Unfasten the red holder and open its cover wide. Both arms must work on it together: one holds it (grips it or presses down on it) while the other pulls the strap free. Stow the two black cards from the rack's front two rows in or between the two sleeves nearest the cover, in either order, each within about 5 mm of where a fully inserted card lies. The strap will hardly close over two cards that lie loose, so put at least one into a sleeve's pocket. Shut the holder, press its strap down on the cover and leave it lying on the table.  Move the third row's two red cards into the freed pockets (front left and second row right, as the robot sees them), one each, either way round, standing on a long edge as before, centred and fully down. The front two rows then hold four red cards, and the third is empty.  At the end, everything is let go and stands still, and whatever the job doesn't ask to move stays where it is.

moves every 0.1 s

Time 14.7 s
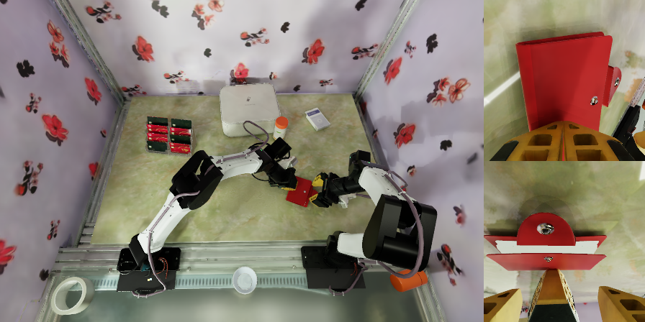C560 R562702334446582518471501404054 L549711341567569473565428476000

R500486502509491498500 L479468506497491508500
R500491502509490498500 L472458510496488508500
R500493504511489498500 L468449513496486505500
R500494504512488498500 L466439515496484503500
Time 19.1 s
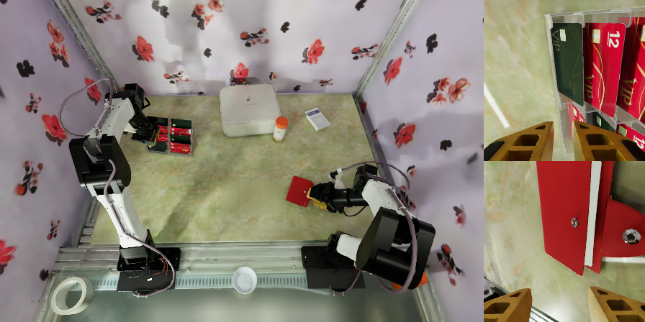C560 R559701327434571525565571474039 L412691382506599512517487598013

R501501502 L484492510500491502500
R501501502 L487490506500492501500
R501501502 L492489505500494501500
L496488506501495500500
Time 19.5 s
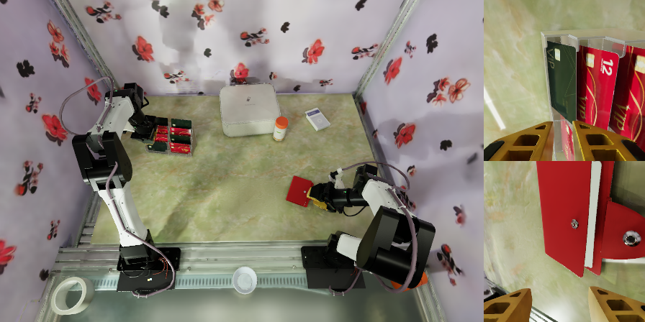C560 R559701327434570526565571474039 L409694385504599511513489598013

L498489507501496500500
L499490505501497500500
L500490506502497500500
L500489506502497500500
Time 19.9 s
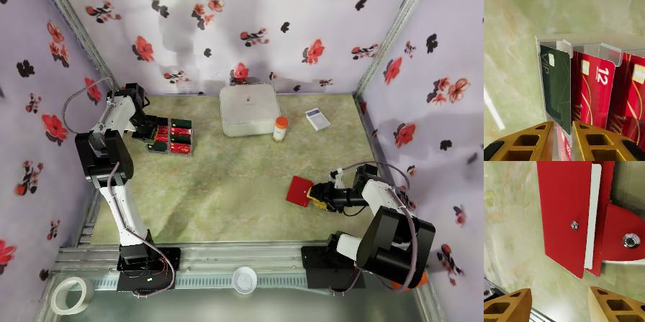C560 R560701328434570526565571474039 L409696386504599510512490599013

L501488508503497500500
L500487508503497500500
L500485506503497500500
L499483506503497500500
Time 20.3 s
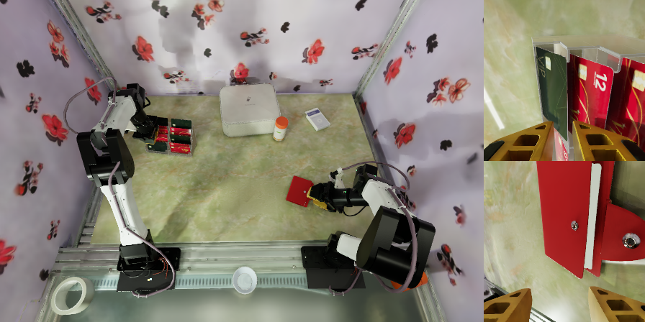C560 R560701327434570526565571474039 L409697387504599509512490599013

L499483504503497500500
L499483503503497500500
L500484502503497500500
L500485501
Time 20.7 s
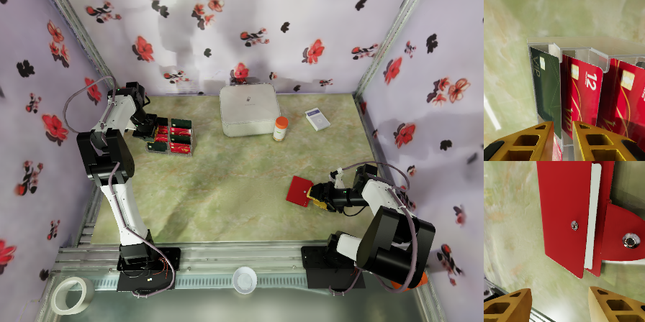C560 R560701327434570526565571474039 L408696389503599511510489599013

L500487500
L500489499
L500491499
L500492499
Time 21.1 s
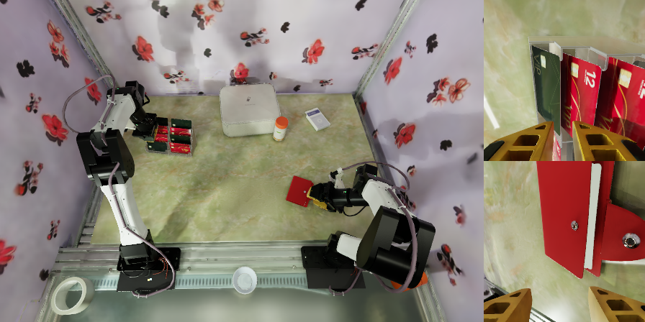C560 R560701327434570526565571474039 L408695388503599511509489599013

L500492500
L500493500
L500495500
hold
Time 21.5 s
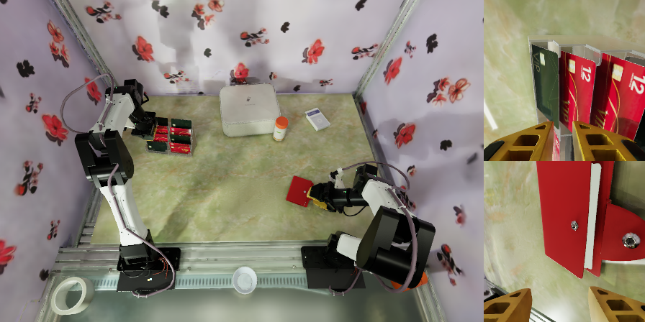C560 R560701327434570526565571474039 L408693388503599513509487599013

hold
L500502500
L500502500
hold
L500502500
L500502500
L500502500
L500502500
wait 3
R499506501501500501500 L500507499
R498513501501500502500 L500511499499501500500
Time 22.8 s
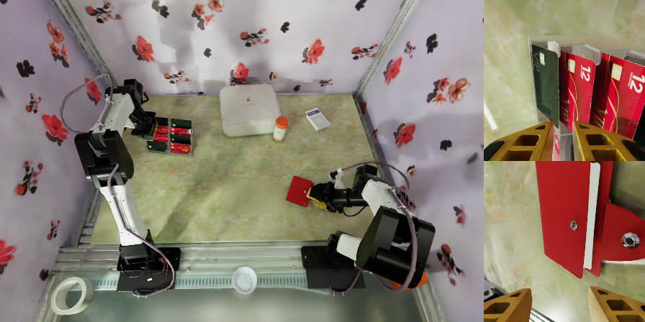C560 R559702327434570526565571474039 L408693388503599512509487599013

R497517502501500503500 L500516499
R496517504502500504500 L500518501500502500500
R495512507503500503500 L499519502
R494508509503500502500 L499520503501503500500
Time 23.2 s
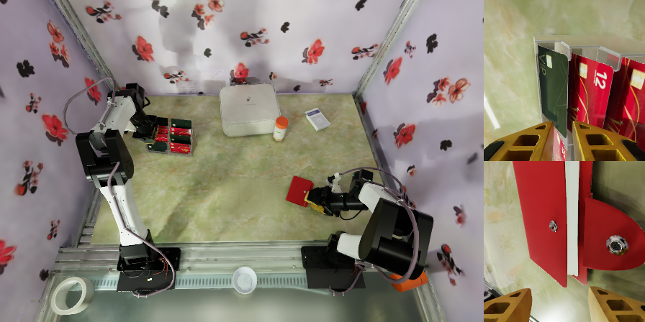C560 R559708326433570526564572473039 L409697387503599511509489599013

R495503509503500502500 L499515504502503500500
R496501507502500502500 L500511504502503500500
R493500506501500503500 L500508504
R489500506501500503500 L501506504
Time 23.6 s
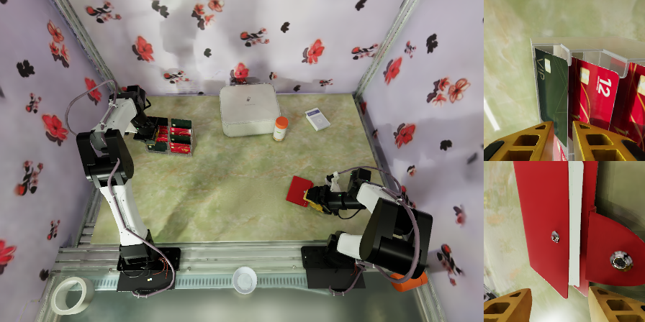C560 R558708328433570527565572474039 L409699387503599511510488599013

R486499506501500503500 L501505503
R485498508 L501505502
R487493510502501502500 L500505501
R489488511503501502500 L501504501
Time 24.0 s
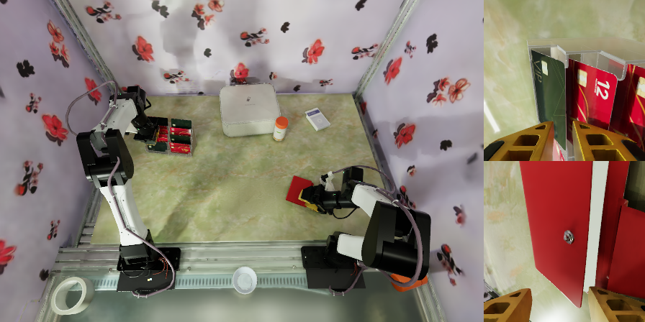C560 R553709328432569525564572473039 L408699388503599512511488599013

R493481514502501502500 L501503501
R495475516 L501502500
R495470523503501501500
R494466527503500500500
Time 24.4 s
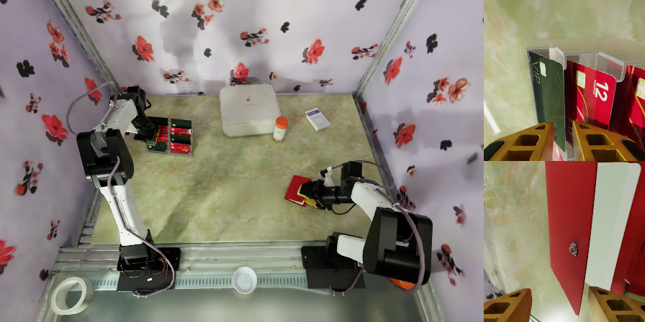C560 R552704332432569526563573474039 L408700388503599513512487598013

R490470527501500499500
R488474528500500498500
R484481526498501496500
R482487527497502494500
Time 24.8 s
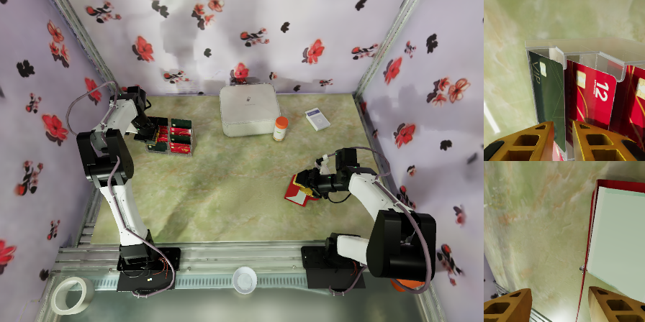C560 R548697338432569526564573476039 L408700388503599513512487598013

R480492526496503492500
R479494528497504491500
R479498529499504490500
R478501529501504490500
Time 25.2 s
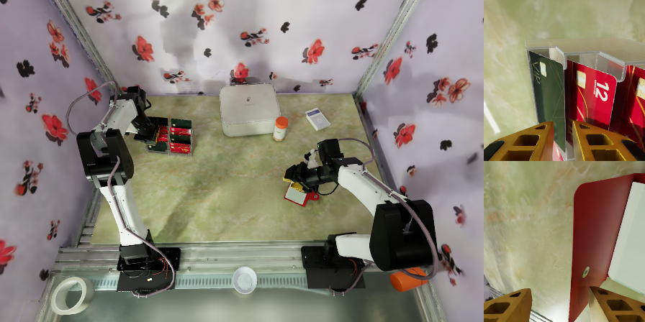C560 R539696341437575519570565472039 L408700388503599513512487598013

R478507529501505490500
R479510529502505490500
R481514529503505490500
R482515529503504491500
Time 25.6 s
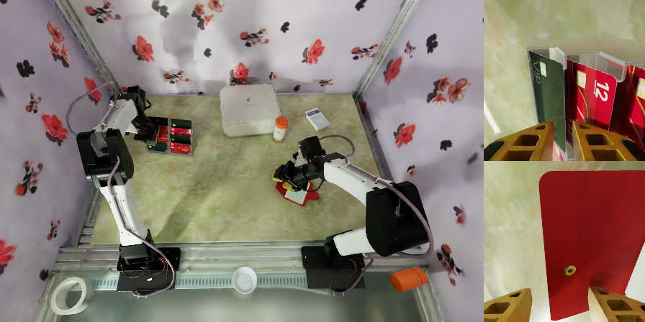C560 R532703343446583514577556468039 L408700388503599513512487598013

R484517528504504491500
R486518528504503492500
R490515525506503494500
R494513524506503496500
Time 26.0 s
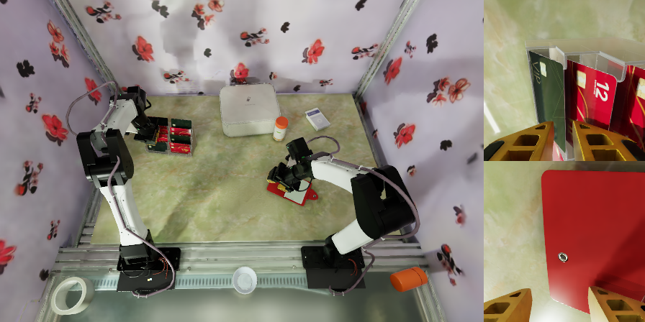C560 R529710345452587513580549466039 L408700388503599513512487598013

R496505521507502498500
R496502518506501499500
R499490514506501499500
R502480512505501499500
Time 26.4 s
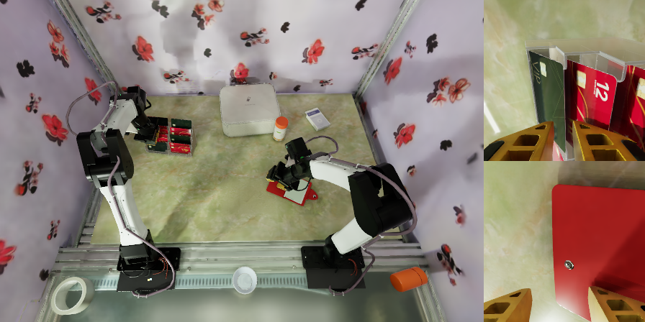C560 R528711347453587515580549466039 L408700388503599513512487598013

R510473507505501499500
R516468505505501499500
R516470504505500499500
R516477502504499499500
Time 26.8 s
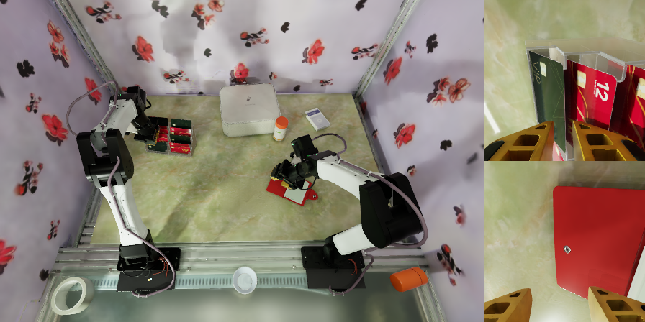C560 R532705346453587517580549465039 L408700388503599513512487598013

R514483500503498499500
R512484500503498499500
R510485500503498500500
R508487500503497500500
